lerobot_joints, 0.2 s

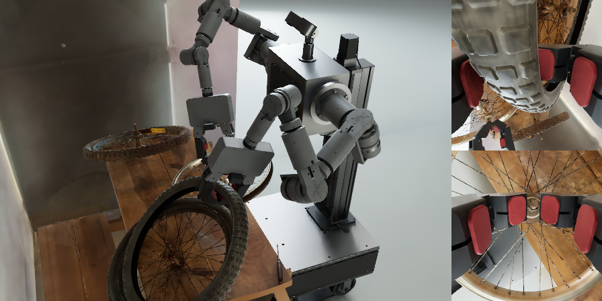R joints 29 90 127 74 -12 44 -27, 366 11 150, -1 40 -92, 79 -55 -25, 3. L joints -156 -66 117 -111 -67 122 -145, 502 335 255, 33 -27 -91, 93 -6 36, 1. Camera 866 1477 1285, -28 -78 -56, -94 34 0
{"right_j1.pos": 29.3, "right_j2.pos": 90.0, "right_j3.pos": 126.6, "right_j4.pos": 74.4, "right_j5.pos": -12.4, "right_j6.pos": 43.8, "right_j7.pos": -26.7, "right_grip.pos": 3, "left_j1.pos": -156.2, "left_j2.pos": -65.8, "left_j3.pos": 116.9, "left_j4.pos": -110.8, "left_j5.pos": -67.2, "left_j6.pos": 122.5, "left_j7.pos": -145.3, "left_grip.pos": 1}

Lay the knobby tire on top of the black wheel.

{"right_j1.pos": 28.9, "right_j2.pos": 90.5, "right_j3.pos": 125.4, "right_j4.pos": 72.6, "right_j5.pos": -10.4, "right_j6.pos": 44.7, "right_j7.pos": -23.0, "right_grip.pos": 0, "left_j1.pos": -156.0, "left_j2.pos": -66.0, "left_j3.pos": 117.6, "left_j4.pos": -111.2, "left_j5.pos": -67.7, "left_j6.pos": 123.3, "left_j7.pos": -146.4, "left_grip.pos": 0}
